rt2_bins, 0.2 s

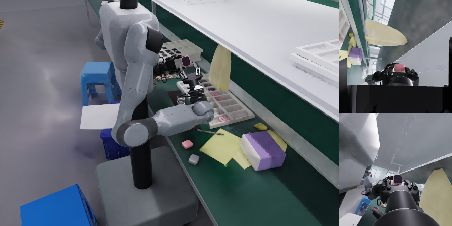R 261 -38 337, 15 93 32, 95 -23 23, 61. L 261 -13 339, 45 -77 46, -10 47 88, 50. Camera -251 -1084 878, 30 75 -59, 93 -37 0

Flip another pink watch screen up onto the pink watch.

0 129 132 129 128 128 128 76 128 128 128 128 128 128 183
